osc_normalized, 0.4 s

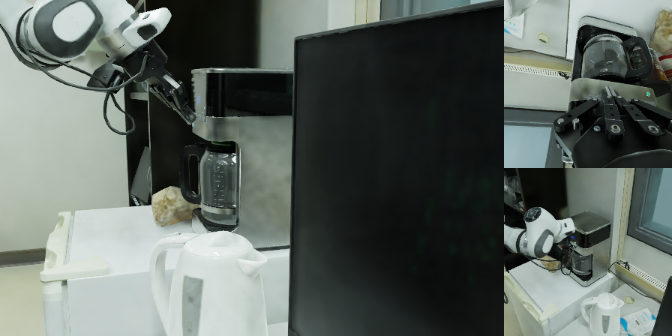R 713 32 271, 65 3 -76, -5 100 0, 1. Camera 342 -878 344, 48 86 -18, 87 -49 0

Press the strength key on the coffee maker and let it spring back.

[0.020, -0.003, -0.001, 0.000, 0.000, 0.000, 0.99]
